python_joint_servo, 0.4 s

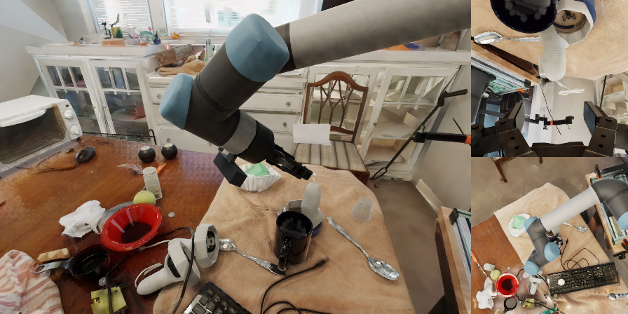R joints -168 -60 77 -61 -120 -33, 492 110 225, -50 -62 -60, 81 -57 -9, 62. Camera 383 529 502, 45 -72 -52, -85 -53 -1
arm.servo_j([-2.940, -1.055, 1.343, -1.063, -2.101, -0.574])
arm.gripper.move(0.062)

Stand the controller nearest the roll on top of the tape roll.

finish()
